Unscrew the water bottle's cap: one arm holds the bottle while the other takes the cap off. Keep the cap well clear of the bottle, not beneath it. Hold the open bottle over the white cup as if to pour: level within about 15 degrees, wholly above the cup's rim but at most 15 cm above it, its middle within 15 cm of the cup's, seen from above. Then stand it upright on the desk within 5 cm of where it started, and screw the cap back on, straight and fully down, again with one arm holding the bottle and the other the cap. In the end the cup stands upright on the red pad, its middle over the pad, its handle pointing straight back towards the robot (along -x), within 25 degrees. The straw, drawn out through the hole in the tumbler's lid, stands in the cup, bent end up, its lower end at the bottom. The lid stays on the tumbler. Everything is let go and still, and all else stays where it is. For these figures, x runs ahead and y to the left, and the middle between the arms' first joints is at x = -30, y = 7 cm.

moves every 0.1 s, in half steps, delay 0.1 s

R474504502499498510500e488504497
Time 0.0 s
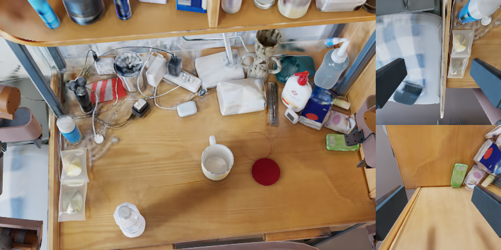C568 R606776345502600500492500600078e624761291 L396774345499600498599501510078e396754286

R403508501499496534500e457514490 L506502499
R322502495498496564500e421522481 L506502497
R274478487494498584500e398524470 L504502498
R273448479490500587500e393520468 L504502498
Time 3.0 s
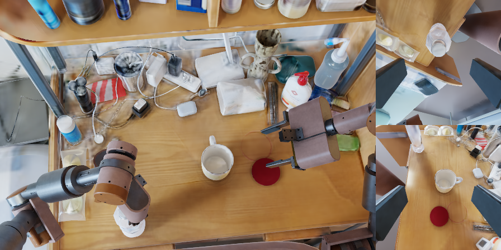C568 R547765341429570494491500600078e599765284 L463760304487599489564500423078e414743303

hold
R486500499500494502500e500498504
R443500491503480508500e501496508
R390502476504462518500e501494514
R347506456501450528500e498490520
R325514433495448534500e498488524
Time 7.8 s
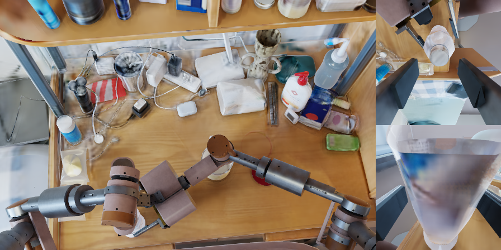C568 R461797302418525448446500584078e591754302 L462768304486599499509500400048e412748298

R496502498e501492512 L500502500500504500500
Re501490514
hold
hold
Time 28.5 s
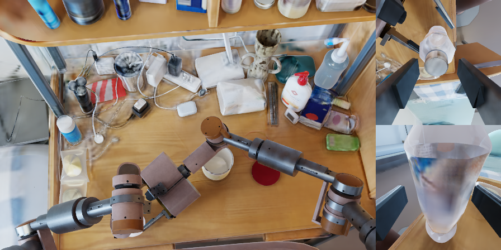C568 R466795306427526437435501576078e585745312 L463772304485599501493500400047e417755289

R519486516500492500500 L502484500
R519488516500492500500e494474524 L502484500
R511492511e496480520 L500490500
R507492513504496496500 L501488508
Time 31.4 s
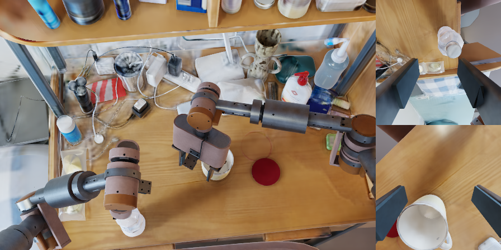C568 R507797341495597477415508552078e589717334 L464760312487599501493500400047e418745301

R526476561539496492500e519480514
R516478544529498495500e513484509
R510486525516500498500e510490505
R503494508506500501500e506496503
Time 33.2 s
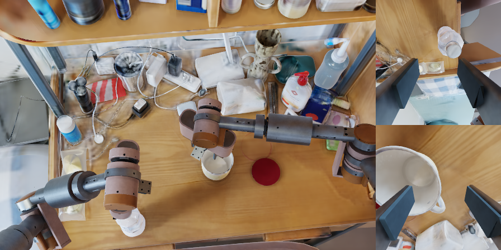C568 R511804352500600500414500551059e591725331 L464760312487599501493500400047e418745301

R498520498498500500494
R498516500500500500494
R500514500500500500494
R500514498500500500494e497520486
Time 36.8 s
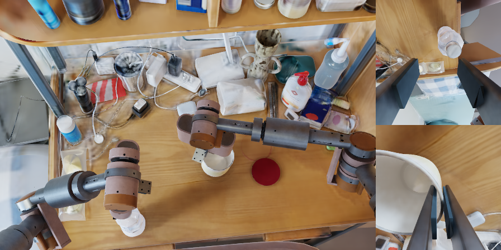C568 R511805352500600499401500517007e590727329 L464760312487599501493500400047e418745301

R500498500500398500500
R500498500500396498500
R502498502502400500500
R504498502500398500500e502496504
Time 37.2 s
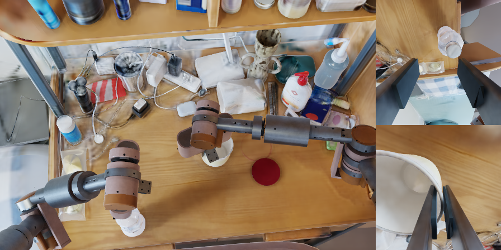C568 R511805351499600500420499440007e590724331 L464760312487599501493500400047e418745301

R504498502500396498500e500500500
R500500500500398500500
R500500500500398500500
R502498502500400500500
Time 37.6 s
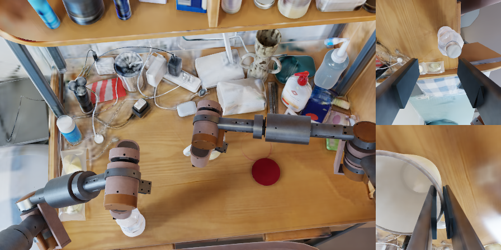C568 R511805351500600499489499401007e590722332 L464760312487599501493500400047e418745301

R502498502500398500500e500502498
R502498502502396500500e501510494
R500498500500400500500
R502498500500444500500
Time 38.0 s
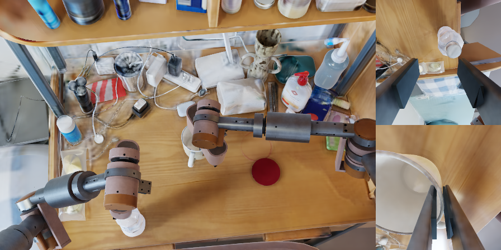C568 R511805352500600499565500424007e590721333 L464760312487599501493500400047e418745301

R500498500500492500500
hold
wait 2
R503500494500496500500e504508496
R510502477498490502500e517532486
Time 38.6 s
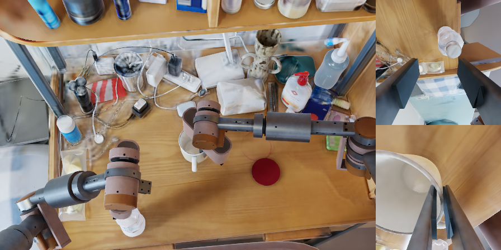C568 R511804352500600500569500427007e592723332 L464760312487599501493500400047e418745301

R518500459495482506500e535560469
R535500449493478507500e551586451
R556496455495478510500e565602430
R583496468497484510500e573608412
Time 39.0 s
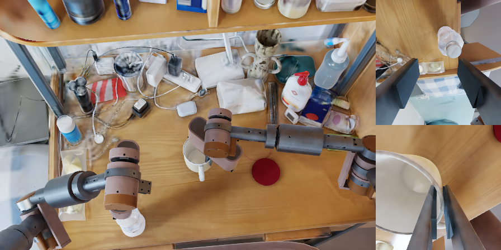C568 R518804343495600497580502440007e601736323 L464760312487599501493500400047e418745301

R613500476499492506500e576604397
R638502483502500500500e575592389
R652500488504506496500e569574388
R650502486503508492500e560556399
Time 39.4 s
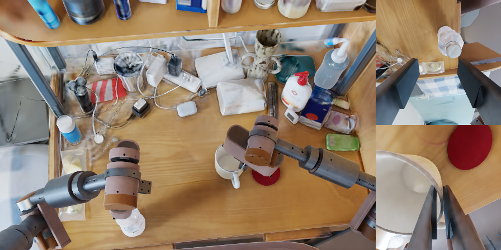C568 R546803340495600499583504444007e615754303 L464760312487599501493500400047e418745301

R628504484501510490500e546538418
R582502486501508494500e529522448
R531502493e512508477
R506500499
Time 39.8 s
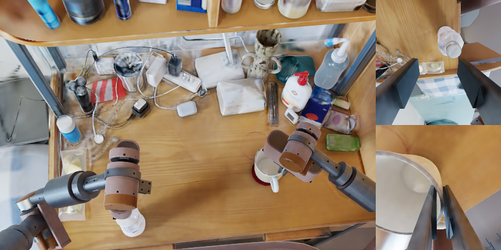C568 R565804337501600499580499440007e622761291 L464760312487599501493500400047e418745301

hold
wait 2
R500512500
R500524500
R500522498
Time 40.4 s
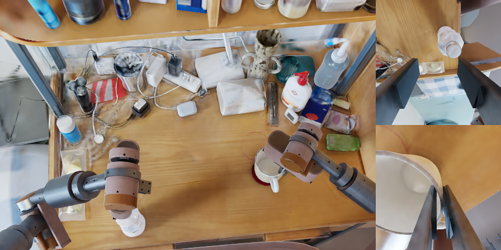C568 R564806338499600500580501440007e623761290 L464760312487599501493500400047e418745301

R502516498
R500514500
R500508500500500500520
R500502498500500500520
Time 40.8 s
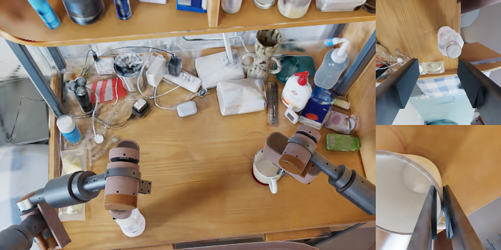C568 R563808338499600500580501440020e623761289 L464760312487599501493500400047e418745301

R500500498500500500506
hold
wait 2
R502490500
R500476500
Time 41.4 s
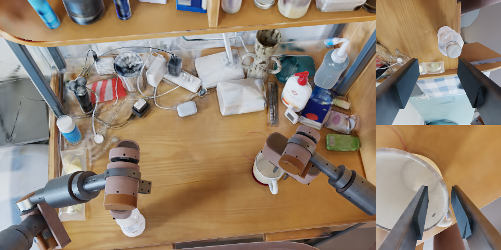C568 R564808338499600500580500440027e623761289 L464760312487599501493500400047e418745301

R500472500
R500470502
R498470502
R498470502
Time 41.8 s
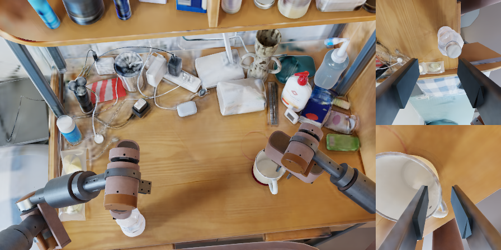C568 R565803338500600500580500440027e623761291 L464760312487599501493500400047e418745301

R498470502
R500476502
R498488500
R498496500
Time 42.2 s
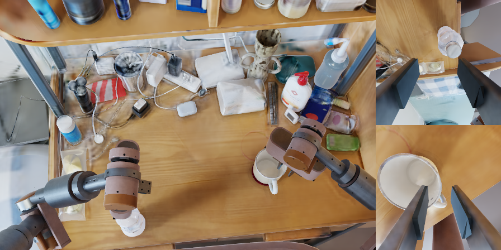C568 R565798338500600500580500440027e621760292 L464760312487599501493500400047e418745301

hold
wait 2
L504504502500498498500e498502498
L513512511503490494500e494504495
L524522522505480490500e491506493
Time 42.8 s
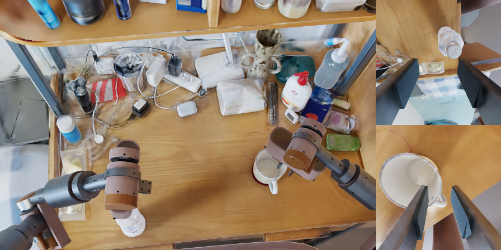C568 R564798338500600500580500440027e621760292 L465761313488599502495501400047e418745301

L533530537509474487500e487510489
L537538556514468483500e483514486
L539544576518462480500e480516482
L535546594522460480500e478518480
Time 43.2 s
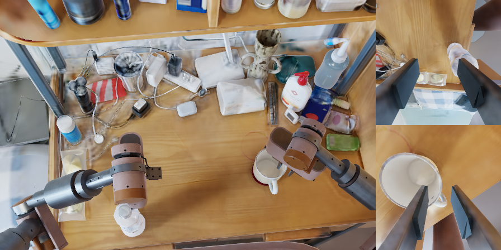C568 R564798338500600500580500440027e621760292 L473768324500599510519510402047e415748298

L524546611528460481500e476518478
L512544626534460481500e472518475
L497540636538462483500e470518475
L483532639541468488500e470518473
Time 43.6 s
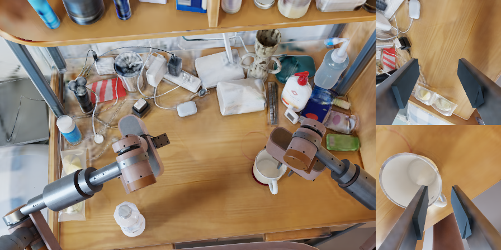C568 R564798338500600500580500440027e621760292 L477776351508593535549527417047e409751293

L471522638545474490500e471518471
L462514629545480494500e471516471
L457508614544486498500e472514473
L460500601544492502500e472514473
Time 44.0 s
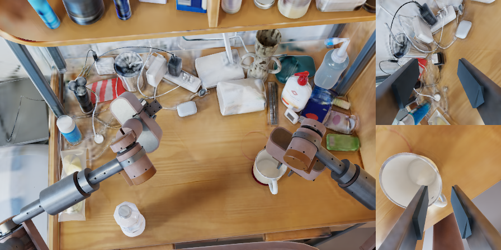C568 R564798338500600500580500440027e621760292 L471778379505575566562549439047e404755288

L466496583538498506500e476512476
L472494568534502505500e480510478
L477496550529504507500e480508480
L484498537524506506500e483506484
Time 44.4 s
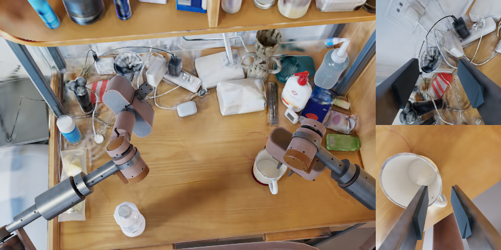C568 R564798338500600500580500440027e621760292 L465777394504556583560565454047e399757284

L492498523516506505500e489504489
L495500512508502503500e497502494
L498502504e500502498
hold
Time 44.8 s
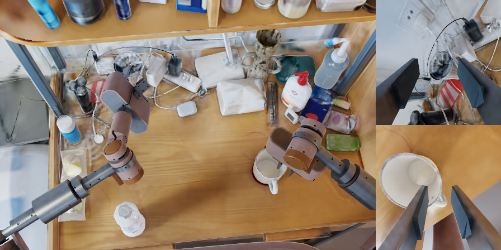C568 R564798338500600500580500440027e621760292 L464777397504550587558570457047e397757282

hold
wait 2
L501504512500500500495
L502508522500500498495
L502512526500498498494e533512489
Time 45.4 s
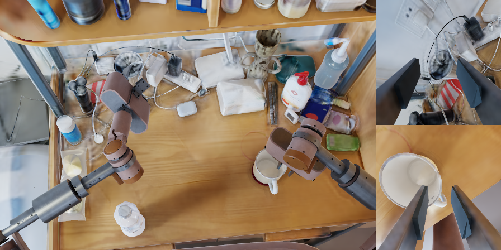C568 R564798338500600500580500440027e621760292 L463778399504550587558570457043e399758282

L504510526500498496494e541514488
L502514524499496494494
L502510520500498498494
L502510520500500500494
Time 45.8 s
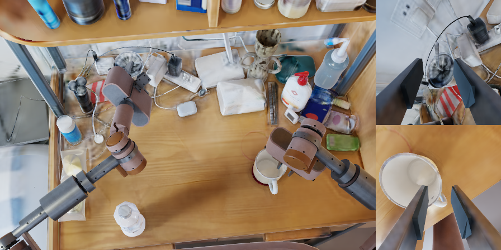C568 R564798338500600500580500440027e621760292 L464781404504550587560568458035e404759282

L502512524500500500494
L500514526500498500494e517498508
L500514526500500500494e517498508
L502512524
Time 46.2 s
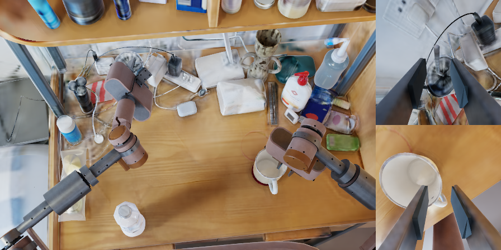C568 R564798338500600500580500440027e621760292 L464783409504550587560568458027e406758283

L502510520
L501506510500498500495
L500500502500498500495
L500500500500500500494
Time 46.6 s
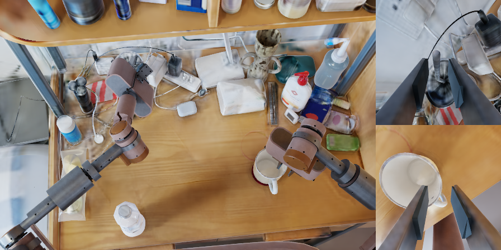C568 R564798338500600500580500440027e621760292 L465784411504550587560568458022e408757285

L500500500500500500494
L500500500500500500494
L500498500500500500494
L500500500500500500494
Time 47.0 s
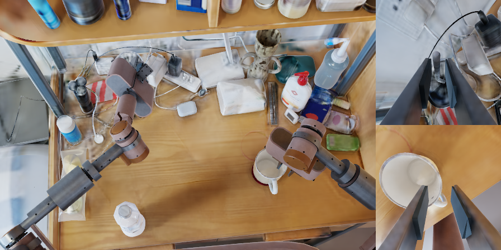C568 R564798338500600500580500440027e621760292 L465784411504550587560568458014e408757285

L500500500500500500495
L500500500500500500495
L500500500500500500495
L500500500500500500495
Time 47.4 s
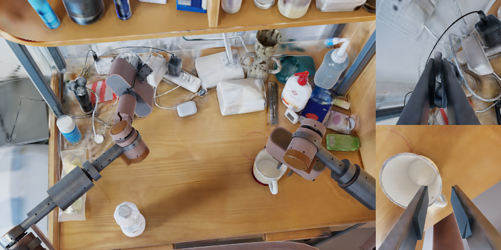C568 R564798338500600500580500440027e621760292 L465784411504550587560568458005e408757285

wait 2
L500500500500500500507
R500494498 L502488500
R498490498 L504476498
R494488497502500500500 L504472498
